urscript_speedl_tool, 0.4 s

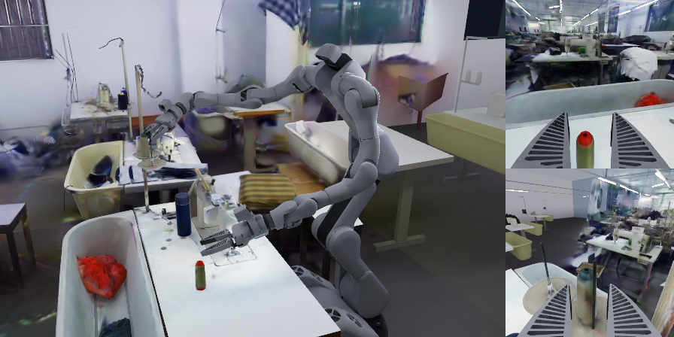R -486 572 1978, -46 34 -82, -87 0 49, 58. L -176 825 1423, -93 34 -13, -14 0 99, 68. Camera 992, 0 34 94, 100 0 0

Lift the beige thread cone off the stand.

speedl(in_tool([0.000, 0.001, 0.044, 0.02, 0.00, 0.01]), a=5) # right
rq_move(204) # right
speedl(in_tool([0.001, 0.000, 0.000, 0.00, 0.00, 0.00]), a=5) # left
rq_move(111) # left
